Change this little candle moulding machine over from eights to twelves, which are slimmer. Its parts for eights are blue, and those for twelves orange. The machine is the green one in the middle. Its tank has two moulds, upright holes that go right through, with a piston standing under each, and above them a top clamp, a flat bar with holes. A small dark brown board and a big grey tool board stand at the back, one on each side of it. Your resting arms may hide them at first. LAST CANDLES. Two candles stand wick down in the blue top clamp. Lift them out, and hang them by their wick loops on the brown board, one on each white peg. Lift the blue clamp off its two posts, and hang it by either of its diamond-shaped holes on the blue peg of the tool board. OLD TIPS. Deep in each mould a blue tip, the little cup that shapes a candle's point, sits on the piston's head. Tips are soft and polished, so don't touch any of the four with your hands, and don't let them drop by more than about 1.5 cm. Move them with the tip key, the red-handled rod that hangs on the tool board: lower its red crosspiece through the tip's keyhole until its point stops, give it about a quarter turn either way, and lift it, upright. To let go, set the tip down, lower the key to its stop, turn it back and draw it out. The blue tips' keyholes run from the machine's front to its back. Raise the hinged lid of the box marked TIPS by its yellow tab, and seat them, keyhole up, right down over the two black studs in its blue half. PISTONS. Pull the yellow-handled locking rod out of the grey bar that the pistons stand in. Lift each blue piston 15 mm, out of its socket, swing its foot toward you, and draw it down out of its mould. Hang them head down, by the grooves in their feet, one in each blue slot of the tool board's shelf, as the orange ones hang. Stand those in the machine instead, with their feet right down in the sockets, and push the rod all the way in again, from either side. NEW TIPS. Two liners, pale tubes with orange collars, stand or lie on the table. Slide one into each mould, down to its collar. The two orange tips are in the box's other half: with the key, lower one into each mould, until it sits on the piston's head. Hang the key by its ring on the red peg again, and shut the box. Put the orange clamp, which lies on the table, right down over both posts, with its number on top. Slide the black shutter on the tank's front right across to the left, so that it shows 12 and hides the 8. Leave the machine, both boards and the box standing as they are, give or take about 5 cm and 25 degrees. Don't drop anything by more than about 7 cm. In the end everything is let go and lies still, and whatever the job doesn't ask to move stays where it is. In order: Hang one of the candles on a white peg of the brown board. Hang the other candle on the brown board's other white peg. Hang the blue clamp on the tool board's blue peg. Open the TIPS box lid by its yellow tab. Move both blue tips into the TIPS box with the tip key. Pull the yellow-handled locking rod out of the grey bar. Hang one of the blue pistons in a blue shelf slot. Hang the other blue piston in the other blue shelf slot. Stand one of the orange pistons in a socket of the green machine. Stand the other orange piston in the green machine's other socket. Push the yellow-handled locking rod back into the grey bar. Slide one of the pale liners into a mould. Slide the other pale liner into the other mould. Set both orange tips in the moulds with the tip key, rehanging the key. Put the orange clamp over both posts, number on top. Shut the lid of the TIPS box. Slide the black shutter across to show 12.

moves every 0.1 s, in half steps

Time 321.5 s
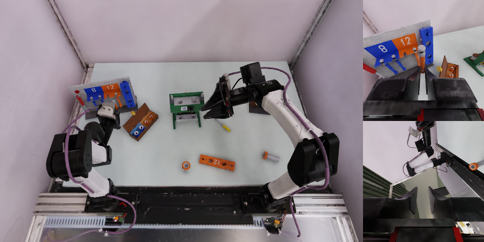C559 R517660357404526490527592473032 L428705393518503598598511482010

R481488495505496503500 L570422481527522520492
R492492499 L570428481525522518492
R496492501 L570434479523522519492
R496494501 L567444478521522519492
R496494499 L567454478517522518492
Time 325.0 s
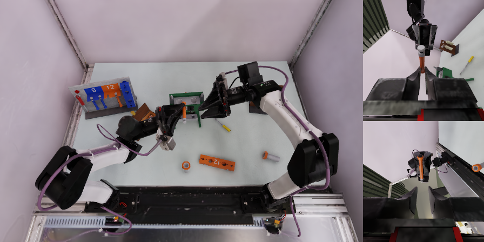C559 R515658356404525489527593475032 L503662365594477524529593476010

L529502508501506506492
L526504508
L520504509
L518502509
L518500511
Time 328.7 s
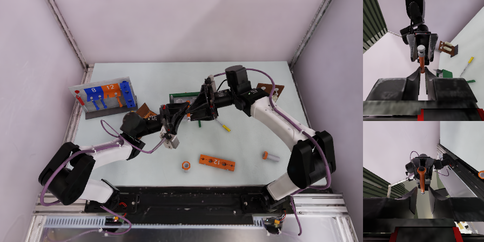C559 R504661355404524489526594476032 L507662366595479522527593475010

R500504502
R500504500
R500506500
R500504500
hold
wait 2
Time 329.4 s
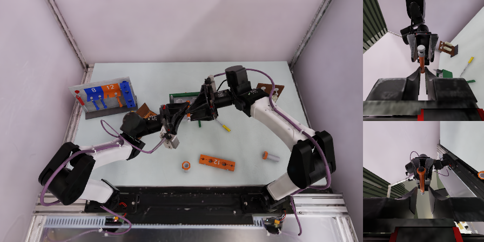C559 R504661355403524489526594476032 L507662366595479522527593475010

R500502500500500500468
R500502500500500500468
R500502500500500500479
R500502502500500500491
R500502502500500500491
R500502502500500500491
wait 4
L500500500500498500516
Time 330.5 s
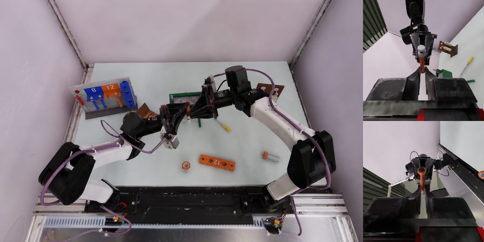C559 R504661355403524489526593476010 L507663366595479522526593475010

L500498500500498500516
L500498500500500500514
hold
R502494498
R502494498
R502494498
R502494498 L477506497
R502494498 L456510492
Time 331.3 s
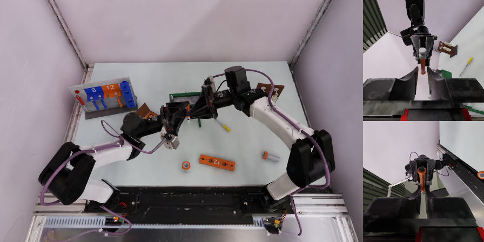C559 R504662356404524489526593475010 L506664365595479522526593474025

R500494498 L437514487491500497500
R500496498 L427506487487500494500
R514500502506502497491 L442496489476502489500
R527506506511506492491 L456496492464504487500
R522524509522512483491 L469500497455504486500
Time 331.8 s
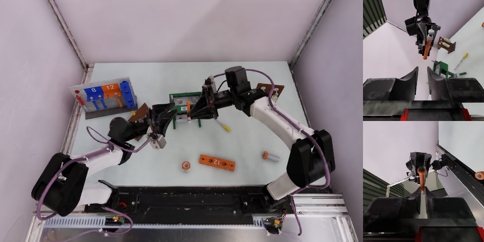C559 R505663356404525489527594477010 L495665366593478528531589467025

R514538510530518473491 L470506501447502486500
R501548510538520468491 L470516504442500489500
R498558512539522466491 L469522509438500489500
R492568511539522464491 L470524513438498489500
R492574513537522462491 L470526515435498487500
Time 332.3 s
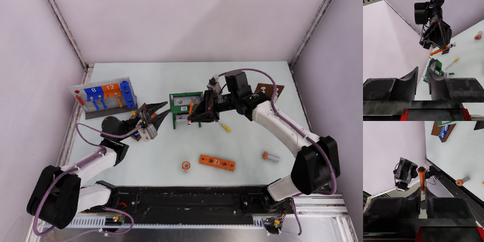C559 R506672358410543507542590493010 L488665367591479537540572443025

R493570521541524462491 L470522515437498487500
R494562527545524465491 L470516515439496487500
R495556531548526467491 L470508515439496487500
R493552533550526466491 L472502512441498487500
R493550537552526466491 L470502515443498484500
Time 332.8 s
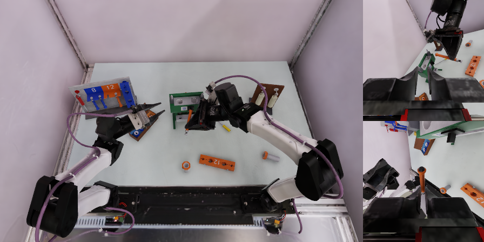C559 R504686358424559527562578506010 L481669370587487547548545424025

R494548539552528468491 L470508513443498484500
R496546543552528468491 L471528510443498484500
R499544545552530470491 L475538508445500484500
R497538547554530470491 L475554506447502486500
R497538547554530470491 L475572508445502486500
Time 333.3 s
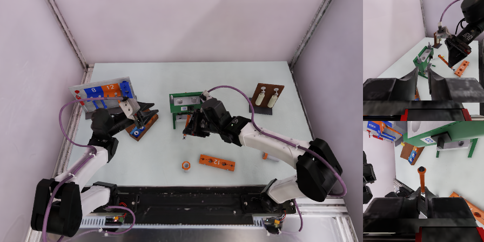C559 R502698360440563549578560517010 L474675373583495555555515418025

R495542547552530470491 L484564502456504490500
R495548549552532468491 L495546495471506492500
R499554547550532466491 L504522487485508496500
R501550544550534468491 L506510489491508497500
R501544544552534468491 L505510491496506499500
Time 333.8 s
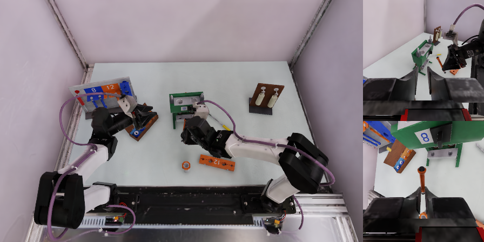C559 R500710363460559570590537521010 L473681374583500556556501417025

R501540544552534470491 L503510491496506499500
R502540542552532470491 L503508493496506501500
R504538540552532470491 L501504496
R506538540552534470491
R504534540552534472491
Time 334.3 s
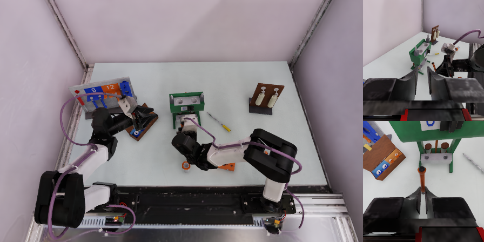C559 R499723367479545587598511517010 L473682373584500554554499416025

R503518548545530479491
R500496555537524488491
R496476557530520496491
R497478545520514499491
R498480543514512502491 L498498502
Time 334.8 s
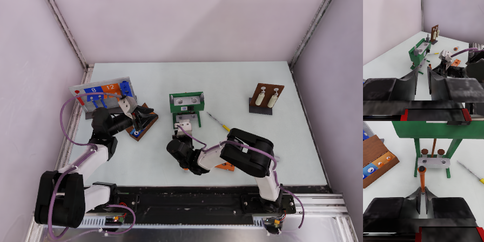C559 R498727372489532594599499512010 L473682373584501554554499416025

R500480540510512502491 L498496502
R498482539509510503491 L500494502
R493484537509510503491 L500494502
R495488535507508503491 L500494502
R493490533507508503491 L500494502
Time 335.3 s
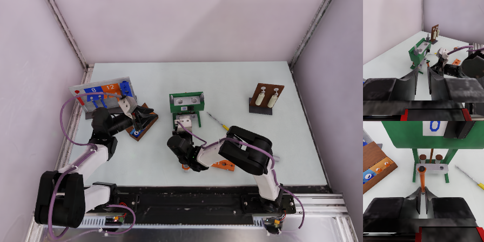C559 R499726377491530595600498510010 L473682373584501554554498416025

R494490527505506503491 L500494502
R491490522505506505491 L500494502
R490490516505504505491 L500494502
R490490516505504505491 L500494502
R490492514505504505491 L500494502
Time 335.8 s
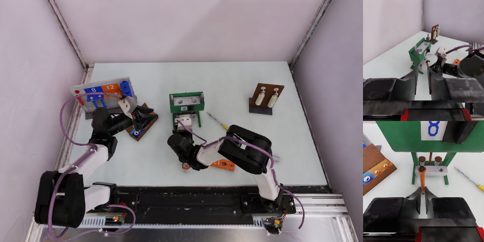C559 R499725378492529595600499509010 L473682373584501554554498416025

R490492514503504504491 L500494502
R494494511503504504491 L500494502
R497494509 L500496502
R503498506
R504500501
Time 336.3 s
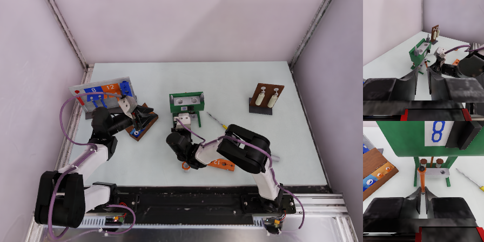C559 R498725380492528596600500508010 L473682373584501554554499416025

hold
hold
hold
hold
hold
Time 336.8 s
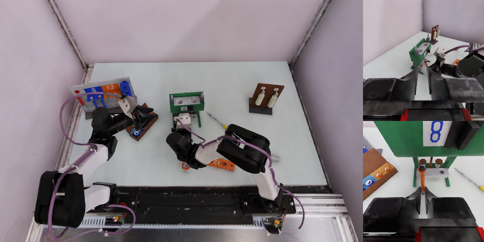C559 R498725380493528596600500508010 L473682373584501554554499416025

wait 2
R499500506
R498498514
R497498521
R498498527
R498502525496498499491
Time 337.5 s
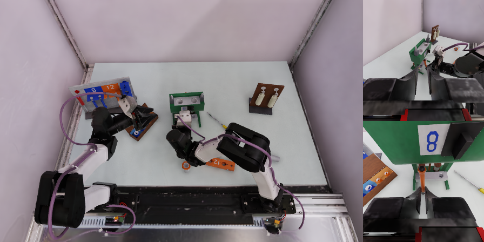C559 R498723383495527596600502505010 L473682373584501554554499416025

R495504523493496497491
R491504522493494495491
R491506522493492497491
R490506514495492497491
R491506505495492497491
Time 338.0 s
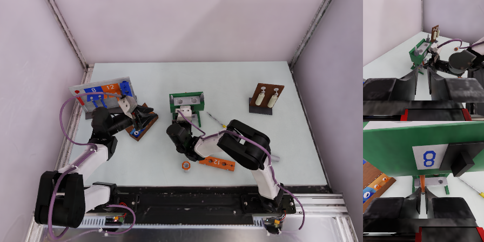C559 R499722388496528596600502503010 L473682373584501554554499416025

R490510498495492495491
R490510498495492495491
R491512497495492495491
R491512495495490495491
R493504497497492494491
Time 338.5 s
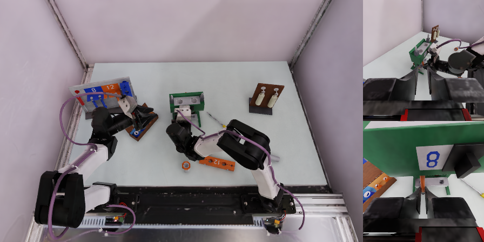C559 R498722388495528596600502504010 L473682373584501554554499416025

R496496499499494496491
R498486502
R499480504504498499491
R499472504506500501491
R499466506509500503491
